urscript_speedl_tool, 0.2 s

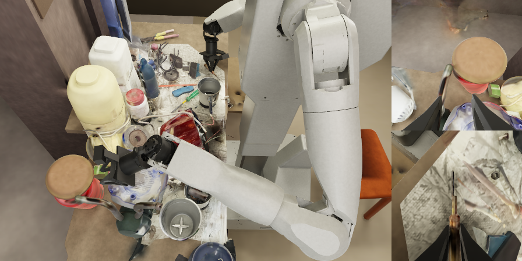R 79 1127 1098, 4 91 -42, -78 -23 -58, 13. L -262 797 360, -82 57 -9, -11 0 99, 36. Camera 1152, 0 84 54, 100 0 0

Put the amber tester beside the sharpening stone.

speedl(in_tool([-0.003, 0.003, 0.034, -0.02, 0.03, -0.01]), a=5) # right
rq_move(255) # right
speedl(in_tool([0.000, 0.000, 0.000, 0.00, 0.00, 0.00]), a=5) # left
rq_move(153) # left
